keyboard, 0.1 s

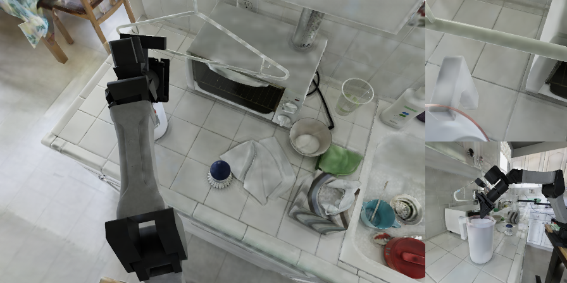R -155 599 409, 2 69 72, 100 4 -7, 42. Camera 800, -1 91 41, 100 1 0

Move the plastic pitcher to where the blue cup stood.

> x3
